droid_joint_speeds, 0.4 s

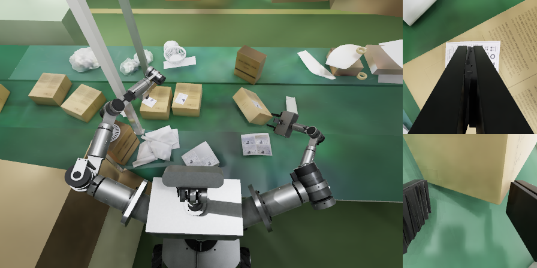R joints 109 -80 -46 -75 51 75 -102, 552 -429 57, 63 43 -65, 78 -35 52, 63. L joints -6 74 31 -28 -111 74 -92, 657 361 140, 19 33 -93, 87 -49 1, 0. Camera -190 -36 1198, 48 3 -87, 4 -100 -2

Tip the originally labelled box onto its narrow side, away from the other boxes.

[0.07, -0.08, 0.15, 0.09, -0.11, 0.03, 0.53, 0.15, 0.00, 0.00, 0.00, 0.00, 0.00, 0.00, 0.00, 1.00]
